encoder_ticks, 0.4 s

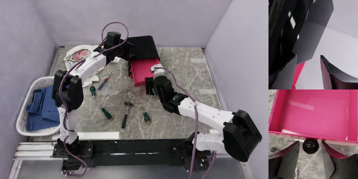R joints 40 75 40 7 21 10, 320 -102 157, 86 27 -43, 30 -95 0, 47. L joints -26 120 103 -16 8 -86, 512 -8 217, 69 -49 -53, 45 -29 85, 49. Camera -123 9 860, 50 -2 -86, -2 -100 2
2500,2903,2506,2130,2287,2159,47,1749,3412,3217,1870,2138,1071,49

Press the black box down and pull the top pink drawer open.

2550,2832,2497,2064,2339,2184,47,1797,3291,3170,1751,2173,1183,50
